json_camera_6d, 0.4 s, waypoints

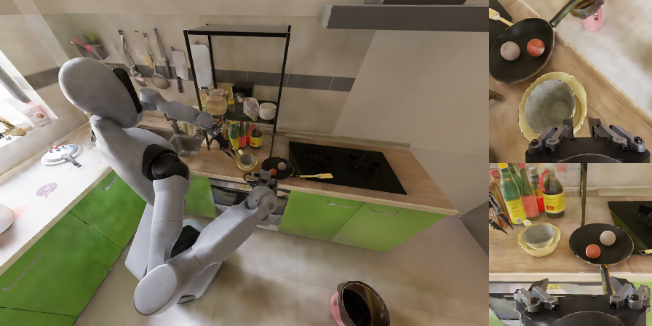R 92 91 846, 13 -12 98, 99 11 -12, 90. L -73 -43 1127, 54 71 45, -69 68 -24, 22. Camera 861, 0 -72 -69
{"right": {"position": [0.092, 0.091, 0.846], "rotation": [0.090, -0.987, -0.134, 0.987, 0.106, -0.117], "gripper": 0.090}, "left": {"position": [-0.073, -0.043, 1.127], "rotation": [0.480, 0.179, -0.859, -0.692, 0.680, -0.244], "gripper": 0.022}}

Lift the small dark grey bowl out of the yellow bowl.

{"right": {"position": [0.092, 0.091, 0.846], "rotation": [0.090, -0.987, -0.134, 0.987, 0.106, -0.117], "gripper": 0.090}, "left": {"position": [-0.056, -0.045, 1.132], "rotation": [0.480, 0.181, -0.859, -0.692, 0.680, -0.243], "gripper": 0.021}}
